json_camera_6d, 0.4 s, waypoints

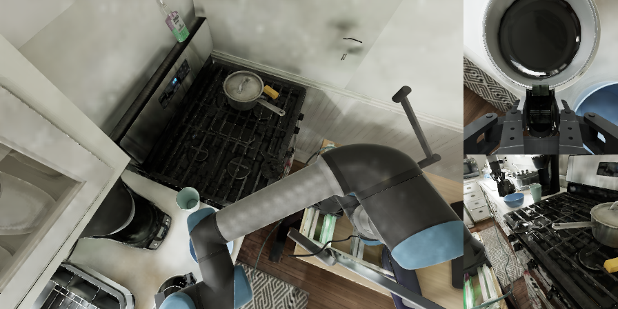R -108 438 695, 0 42 91, -31 -86 40, 27. Camera 967, 0 -43 -90
{"arm": {"position": [-0.108, 0.438, 0.695], "rotation": [-0.949, 0.286, -0.129, -0.314, -0.859, 0.403], "gripper": 0.027}}

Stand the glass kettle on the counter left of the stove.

{"arm": {"position": [-0.108, 0.444, 0.710], "rotation": [-0.949, 0.284, -0.133, -0.314, -0.860, 0.403], "gripper": 0.000}}
